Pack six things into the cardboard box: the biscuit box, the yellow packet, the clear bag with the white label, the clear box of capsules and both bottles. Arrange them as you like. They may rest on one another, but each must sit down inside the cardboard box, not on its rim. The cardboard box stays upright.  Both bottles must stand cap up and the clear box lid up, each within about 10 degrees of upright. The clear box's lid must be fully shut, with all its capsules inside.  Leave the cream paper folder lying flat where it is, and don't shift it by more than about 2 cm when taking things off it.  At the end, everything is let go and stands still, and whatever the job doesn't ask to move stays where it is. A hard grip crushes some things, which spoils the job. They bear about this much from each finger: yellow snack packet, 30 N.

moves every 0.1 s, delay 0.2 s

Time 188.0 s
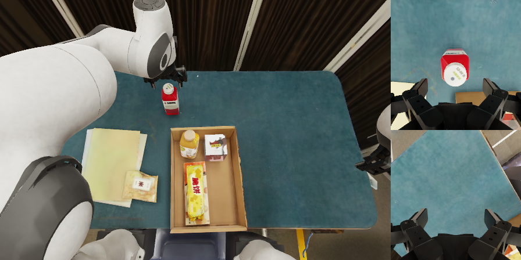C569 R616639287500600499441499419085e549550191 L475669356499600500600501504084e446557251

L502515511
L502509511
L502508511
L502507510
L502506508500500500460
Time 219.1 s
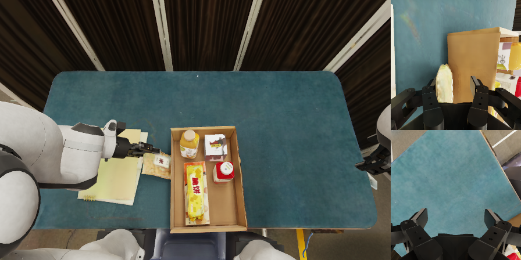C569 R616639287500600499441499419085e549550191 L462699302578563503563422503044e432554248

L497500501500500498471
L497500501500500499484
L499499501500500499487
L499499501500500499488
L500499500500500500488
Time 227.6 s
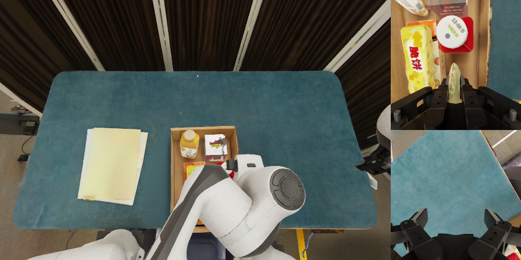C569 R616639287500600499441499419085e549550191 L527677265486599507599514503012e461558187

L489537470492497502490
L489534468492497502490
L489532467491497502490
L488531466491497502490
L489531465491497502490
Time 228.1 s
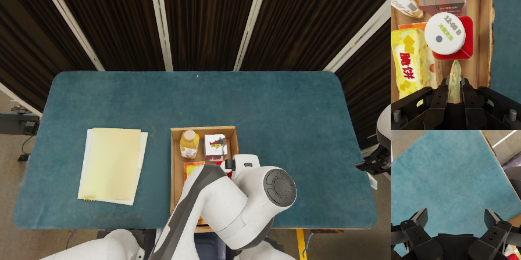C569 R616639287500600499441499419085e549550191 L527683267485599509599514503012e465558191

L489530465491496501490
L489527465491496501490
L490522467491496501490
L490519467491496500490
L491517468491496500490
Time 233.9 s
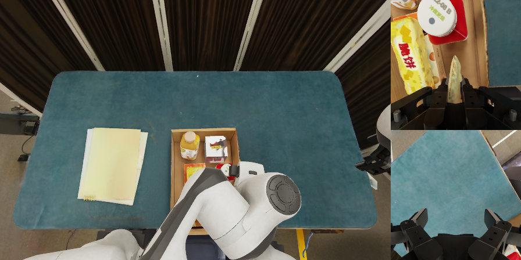C569 R616639287500600499441499419085e549550191 L527678258486599502598514490012e458555192

L494498504
L496499503
L497499502
L498500501
hold
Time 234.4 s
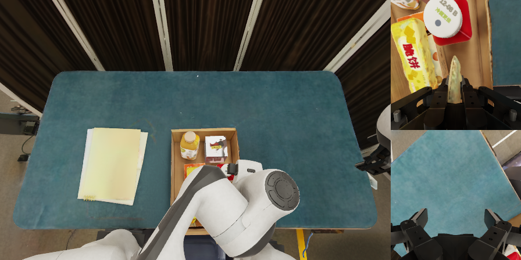C569 R616639287500600499441499419085e549550191 L526678259485599501598515489012e458555191

hold
hold
L499502500
L499502499
L499502499
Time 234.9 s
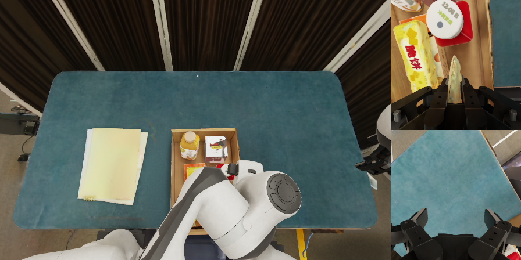C569 R616639287500600499441499419085e549550191 L526677260484599503598516489012e458556190

hold
hold
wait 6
L501488502
L500475504
L498460506
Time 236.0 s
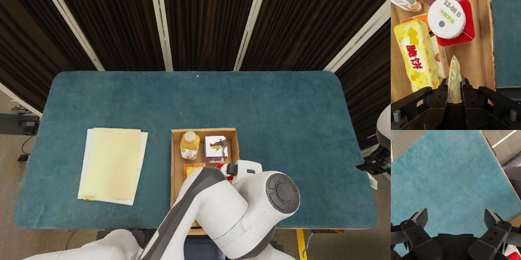C569 R616639287500600499441499419085e549550191 L525677260484599503598516489012e457556189

L497449508
L486452511501497499490
L474460512502494498490
L473474509502495498490
L465487508502493497490
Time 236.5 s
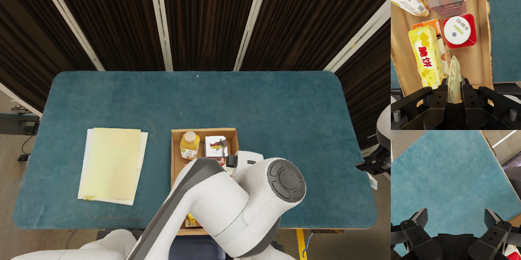C569 R616639287500600499441499419085e549550191 L522664263486599501599514490012e453556185

L458497507501492496490
L458501505501492497490
L454501507501491496490
L453501507501491495490
L458500506501492496490
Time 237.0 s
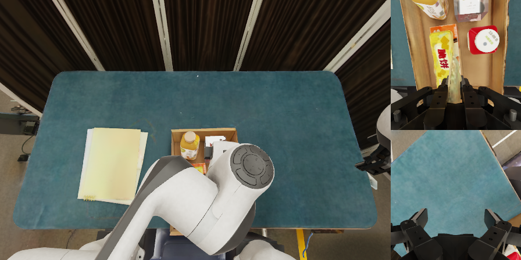C569 R616639287500600499441499419085e549550191 L510661266490600500600510499012e447559176

L461502506501493496490
L466504505501494497490
L471505505501495497490
L477505504501496498490
L481506503501497498490
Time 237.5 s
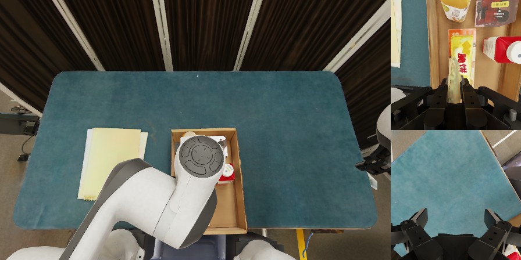C569 R616639287500600499441499419085e549550191 L496662269495600499600505507012e444562170

L485507503
L488507503
L489507503
L489506503e504505494
L489506503e505505494
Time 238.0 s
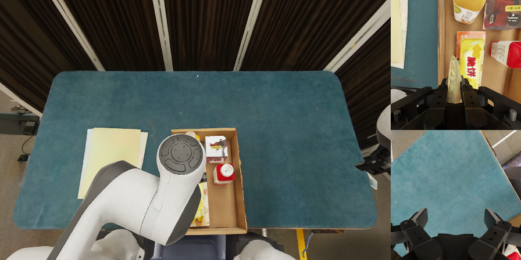C569 R616639287500600499441499419085e549550191 L491664270496600499600504509012e443563169

L489505504
L490504505
L492502504
L494501504
L495500503
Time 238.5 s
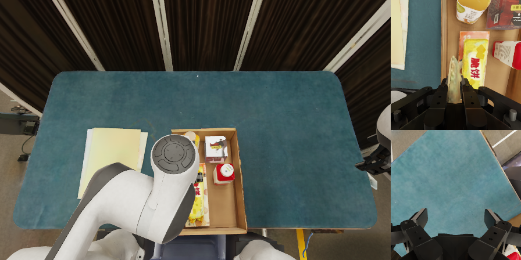C569 R616639287500600499441499419085e549550191 L489666270496600499600504509012e444564168

L495500503
L495500503
L496500503
L497500502
hold
hold
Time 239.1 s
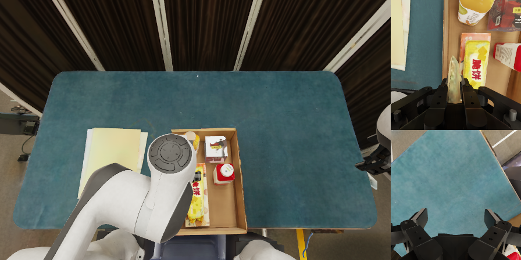C569 R616639287500600499441499419085e549550191 L488666271497600500599503510012e444564168

hold
hold
hold
hold
L501512500
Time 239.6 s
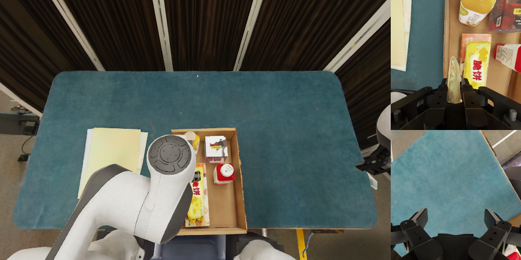C569 R616639287500600499441499419085e549550191 L488666271496600500599504510012e445565167

L501524500
L501536500
L501543499
L503546498496501500490
L506544497495501500490
L509535496494501499490
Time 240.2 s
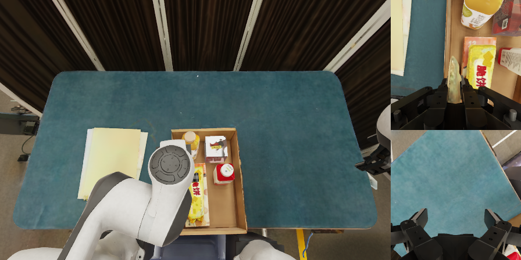C569 R616639287500600499441499419085e549550191 L486675272495600505599504511012e447564169

L511530496494501498490
L512526496494501498490e512481540
L511525495495501498490e512484537
L510523495495501498490
L510520495495501498490
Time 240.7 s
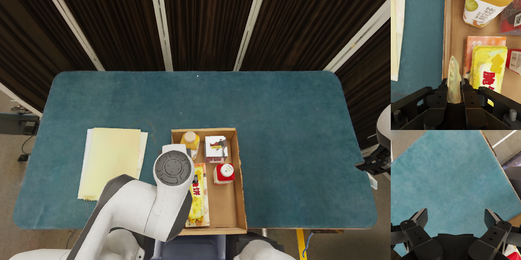C569 R616639287500600499441499419085e549550191 L486685272494600504599505510012e451559177

L510515495495501498490
L510515494495501497490
L510515494496501497490
L510516494496501497490
L510517494495501498490
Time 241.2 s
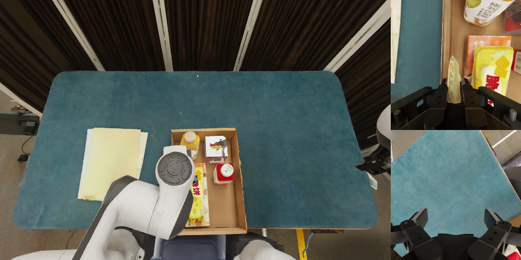C569 R616639287500600499441499419085e549550191 L486688273494600504599506510012e453558182

L510515494495500498490
L511512494495500498490e504491525
L510510493495500498490e503492522
L510509493495500498490
L509508493495501498515
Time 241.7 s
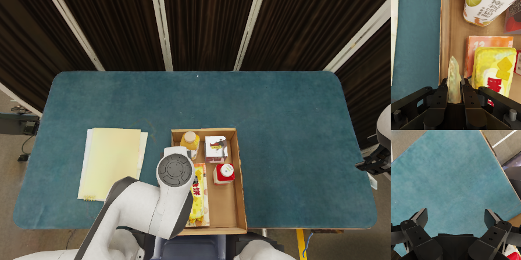C569 R616639287500600499441499419085e549550191 L486691273494600505599506510012e454557185

L509507493495501497515
L509507493495501497515
L505508493495500498506
L502507493496500499500
L502507493496500499500
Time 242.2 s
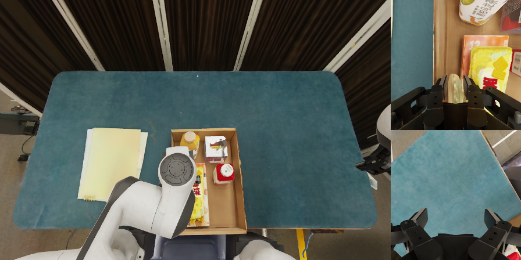C569 R616639287500600499441499419085e549550191 L488691273495600504599504510026e455556186

L501506493496500500500
L501506494496500500500
L501505494497500500500
L501505494497501500500
L501505494
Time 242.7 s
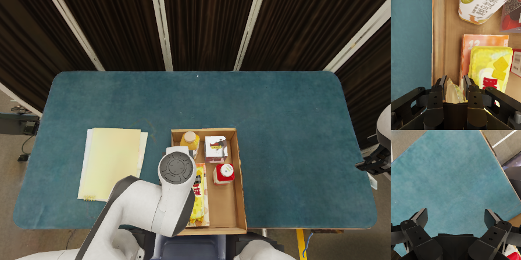C569 R616639287500600499441499419085e549550191 L488691273496600503599504510027e455556188

L501505494
L501504494
L500504494
L500504494
L500504494
L500504494
L500504494
L500504494
L500495494
L500487494
L501478494
L501470495
L500459498
L499451501504502502500
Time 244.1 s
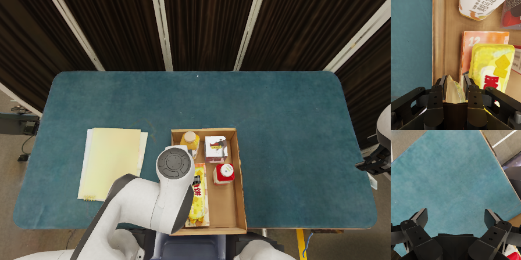C569 R616639287500600499441499419085e549550191 L488690271498600497599502511027e453556186

L489447502505502503510
L479446501506502503510e484539430
L466447500506501503526e483544429
L456449499506501503518
L448450497506501503534
